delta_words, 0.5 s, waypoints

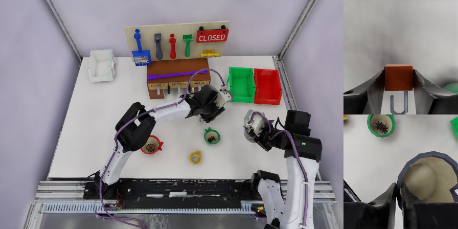R 278 760 325, -50 69 53, 55 -22 81, 8. L 161 907 503, 58 75 32, 45 3 -89, 38. Camera 957, -2 87 49, 100 3 0

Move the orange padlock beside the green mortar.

R right 0 tipaway 0 close 8 L right 28 up 5 near 2 cw 18 tipright 4 close 15
